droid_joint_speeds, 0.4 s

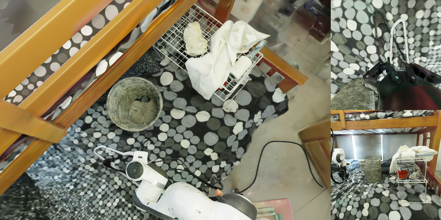R joints 46 22 6 -128 -6 152 22, 333 433 91, 0 0 -100, -56 83 0, 34. Camera 310 311 1411, 25 -2 -97, -8 -100 0

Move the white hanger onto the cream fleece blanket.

[0.01, 0.24, -0.03, 0.07, -0.06, 0.16, 0.01, 0.61]
